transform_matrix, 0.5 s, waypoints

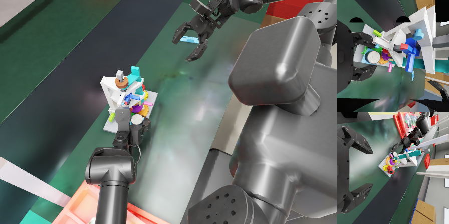R 398 -317 190, 40 57 -71, 82 -57 0, 108. L 438 -29 56, 35 -67 -65, -89 -47 0, 68. Camera 101 321 886, 25 -46 -85, -88 -47 0
right matrix: 0.410 0.818 0.403 0.398 0.583 -0.575 0.575 -0.317 0.702 0.000 -0.712 0.190; gripper: 0.108
left matrix: 0.302 -0.885 0.354 0.438 -0.575 -0.465 -0.673 -0.029 0.761 -0.001 -0.649 0.056; gripper: 0.068

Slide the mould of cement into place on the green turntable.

right matrix: 0.409 0.818 0.403 0.398 0.583 -0.575 0.575 -0.317 0.702 0.000 -0.712 0.190
left matrix: 0.301 -0.887 0.351 0.420 -0.574 -0.463 -0.676 0.000 0.762 0.002 -0.648 0.086; gripper: 0.070
